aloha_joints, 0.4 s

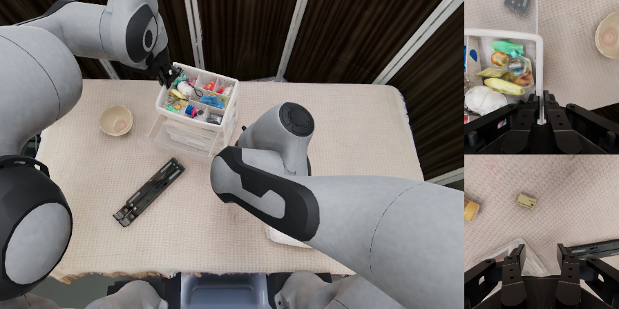R joints 36 -15 -12 -160 29 158 93, 382 -54 162, 13 32 -94, -66 73 16, 41. L joints -6 17 -5 -105 2 121 145, 618 137 223, -1 0 -100, 37 93 0, 5. Camera 133 -35 842, 36 -2 -93, -5 -100 1
[-0.099, 0.296, -0.091, -1.826, 0.039, 2.118, 2.527, 0.06, 0.633, -0.257, -0.203, -2.787, 0.503, 2.751, 1.626, 0.48]

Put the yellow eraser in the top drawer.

[-0.096, 0.297, -0.091, -1.849, 0.028, 2.141, 2.524, 0.00, 0.491, -0.078, -0.061, -2.738, 0.163, 2.741, 2.163, 0.62]
